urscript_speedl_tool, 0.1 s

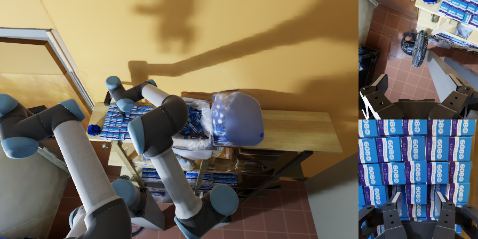R -338 1080 690, -1 100 0, 9 0 100, 48. L -517 772 341, 0 100 3, 96 0 28, 85. Camera 1126, 0 86 51, 100 0 0

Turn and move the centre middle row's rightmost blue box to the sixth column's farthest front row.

speedl(in_tool([0.000, 0.000, 0.000, 0.00, 0.00, 0.00]), a=5) # right
rq_move(110) # right
speedl(in_tool([0.000, 0.000, 0.000, 0.00, 0.00, 0.00]), a=5) # left
rq_move(0) # left
